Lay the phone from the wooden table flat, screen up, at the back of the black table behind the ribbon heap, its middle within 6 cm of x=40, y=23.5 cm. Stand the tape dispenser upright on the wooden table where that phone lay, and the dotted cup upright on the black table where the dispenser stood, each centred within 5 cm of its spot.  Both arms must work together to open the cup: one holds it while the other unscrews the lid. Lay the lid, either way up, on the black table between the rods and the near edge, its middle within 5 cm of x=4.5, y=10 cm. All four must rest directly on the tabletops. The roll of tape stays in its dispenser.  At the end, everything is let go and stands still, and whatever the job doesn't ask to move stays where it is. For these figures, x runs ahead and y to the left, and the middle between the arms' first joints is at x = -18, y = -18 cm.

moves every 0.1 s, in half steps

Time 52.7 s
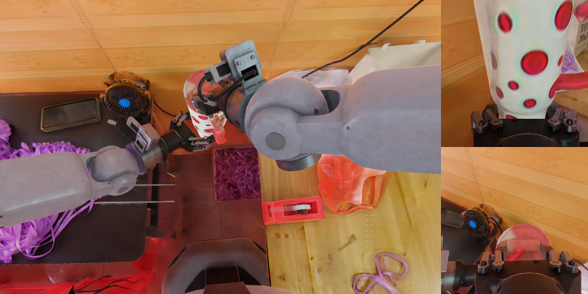C571 R497631326464573558583497556056e600535266 L494679328567542561565506424079e383590254

R500504498498450502490 L500504498
R502502500498450502490
R502502500498448502490
R504502502498448502490
R504502504498450500490
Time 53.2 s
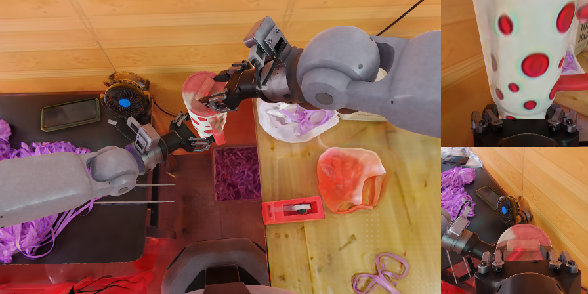C571 R498631326440573533545497589056e612544263 L494679328567542561565506424079e383590254

R502502504498450500490e487498511
R502502504498450500490e475492521
R502500504498450500490
R500500504496450502490
R500500504498448502490
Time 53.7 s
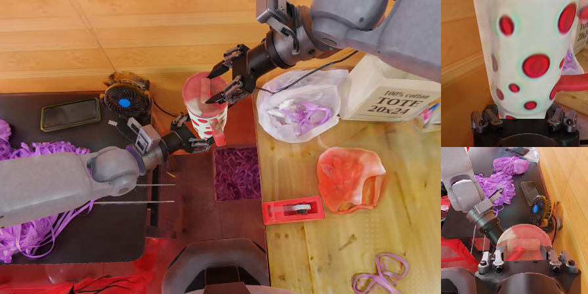C571 R497630327431573500496497600056e606544270 L494680327567543561565506424079e383590254

R500504506498448500490 L498496502
R502510508498452498490 L504486506
R501506510498456498490 L506486506
R500506508498466498490 L506486504
R498508506498476500490 L504490502
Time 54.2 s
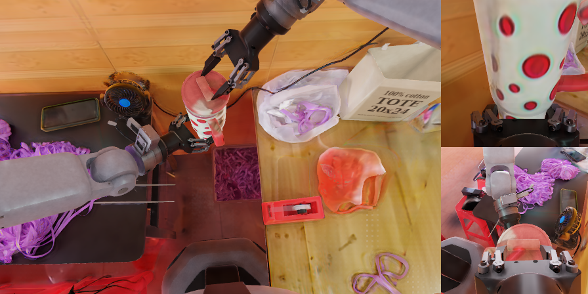C571 R497629329437573472456497590056e593548280 L494680327567543561565506424079e383590254

R500504502498486500490 L504494500
R500500502
hold
R498506500
R498506500
R498506500
R498506500
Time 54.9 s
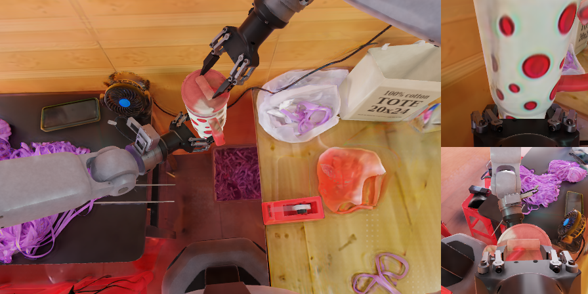C571 R497628329439573469452497588056e591548282 L494679327567542561565506424079e383590254

R500504500
hold
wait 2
R500480498
R500456494
R503462450 L476504493
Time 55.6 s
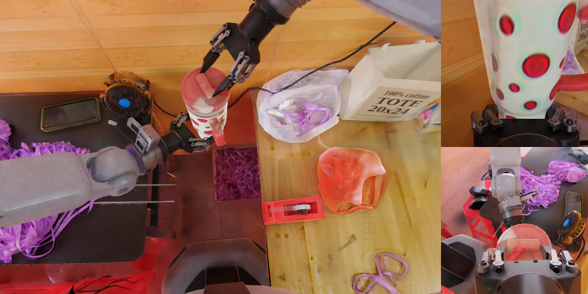C571 R497624328439573470454498589056e592547280 L494679327567542561565506424079e382590252

R507482406 L455506485
R512498366 L415508477500494500490
R510502354 L392502470500492500490
R498512354 L374498469498486502490e441500372
R488524355 L369488473500480500490e448504361
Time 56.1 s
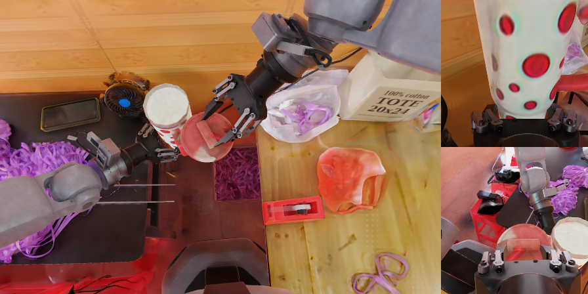C571 R498625298438573471454497589056e605542268 L470679320563542565570507429079e372588231

R457550381e514514499 L367484472500478498490
R429568408498498500490e478522537 L369486471498478500490
R414582425498500500490 L371488475500480500490
R410584431 L373488477500480500490
R409586437496498500490 L388504490500484500490
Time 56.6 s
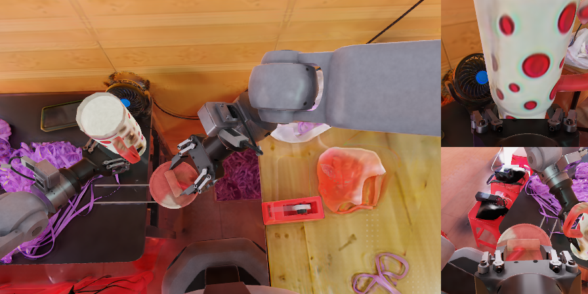C571 R478644280438573472456497590056e597546277 L438676313551542575581506442079e366587202

R409584439496500500490 L404518505500488500490
R409584441 L419530513500492500490
R407582441498500500490e408570565 L423540516498492502490
R405580447e407586559 L449542509
R399576448 L474536505
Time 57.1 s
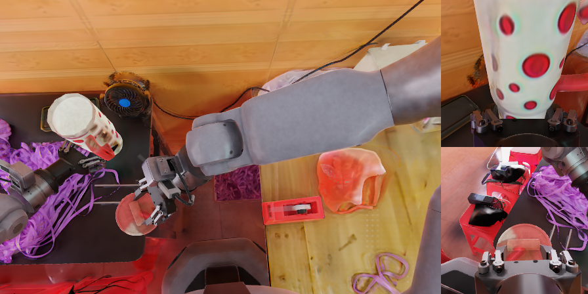C571 R454666268438573473458497591056e573562293 L422682316546542578584507447079e366587201

R395574452 L490532499
R394572458e404610529 L494528498
R414572467e433620518 L496518498e500510502
R427568472 L496510498e500508494
R461556486 L494504498
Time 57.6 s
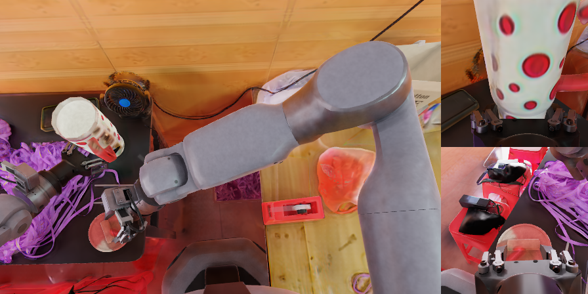C571 R433685259438573472457498590056e552585298 L422686316547542578584506446079e366588204

R488546493e498564500 L494504498
R500534502e516558499 L494504498
R498520496 L494504500
R496504498 L496502500
hold
